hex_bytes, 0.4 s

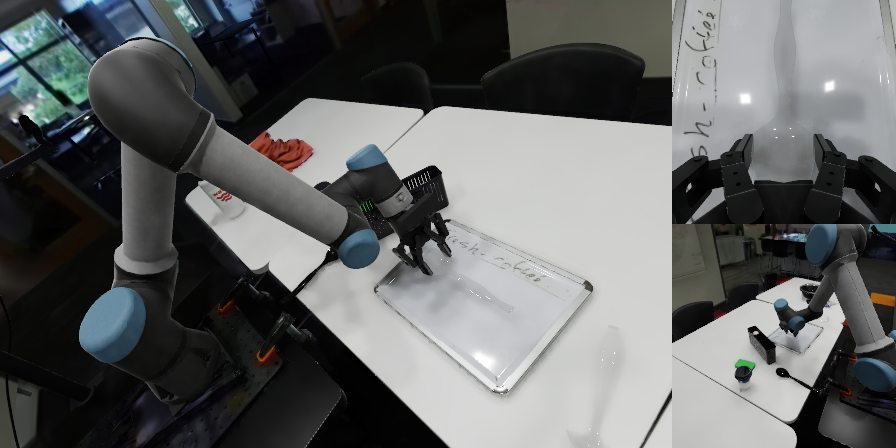R -24 625 504, 26 90 -36, -80 -1 -59, 53. Camera 677, -27 62 73, 92 40 0

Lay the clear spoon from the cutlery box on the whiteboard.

7E08018438078017EF20A
